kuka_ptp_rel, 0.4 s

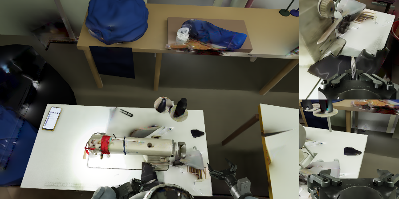R joints -118 71 70 136 26 -30 -31, 296 -325 129, 77 23 -59, 28 -96 -1, 103. L joints 108 -55 -22 -140 12 32 39, 177 38 40, 30 -63 -72, -90 -43 0, 11. Camera 62 52 1199, 49 0 -87, 4 -100 2

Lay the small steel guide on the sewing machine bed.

L: PTP_REL {A1 11.04, A2 -8.28, A3 -18.67, A4 1.17, A5 -8.83, A6 -5.57, A7 -2.17}
L: GRIP(0.0)
